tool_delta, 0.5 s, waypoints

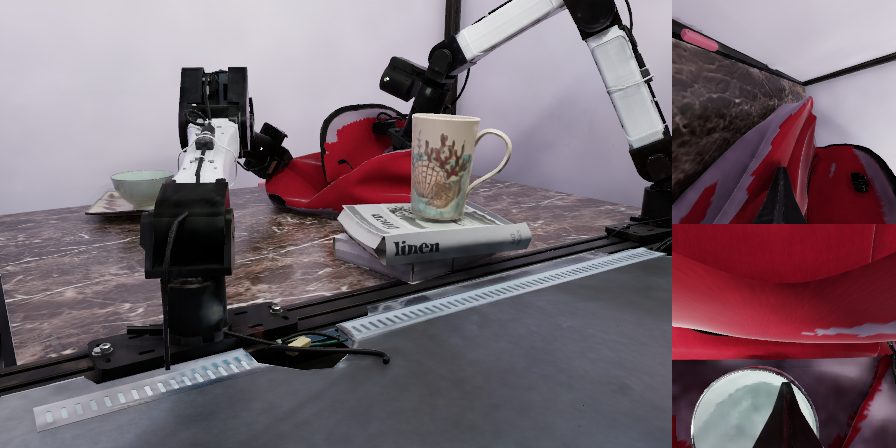R 131 207 1200, -29 91 29, 73 1 68, 0. L -98 188 1271, 57 36 74, 49 -87 4, 0. Camera 269, 0 25 97, 100 1 0

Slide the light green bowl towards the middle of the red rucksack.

R511505473501505497500 L519515494503511497500
